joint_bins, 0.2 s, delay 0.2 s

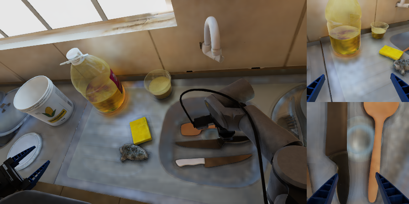R joints -75 -46 72 -62 97 -70 21, 493 -196 56, 7 6 -100, 97 22 8, 60. L joints 26 22 69 -123 -66 -81 -38, 245 406 306, 89 -39 -25, -40 -92 1, 101. Camera 155 -212 829, 48 36 -80, 19 -93 -30

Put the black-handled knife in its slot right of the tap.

128 125 128 125 127 125 126 153 128 128 128 128 128 128 128 255
